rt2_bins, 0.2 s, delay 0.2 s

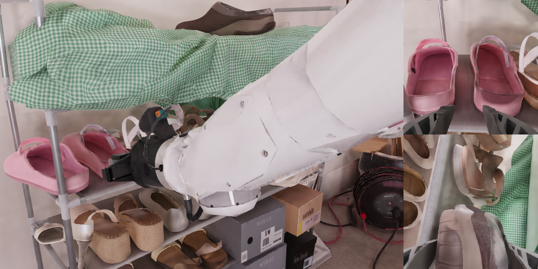R 438 19 71, 85 47 -24, 17 18 97, 53. L 362 465 78, 95 17 -25, 18 -98 -1, 33. Camera -169 640 295, 81 -51 -29, -53 -85 1

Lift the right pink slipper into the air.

0 109 119 130 127 128 134 218 148 129 125 128 128 128 161
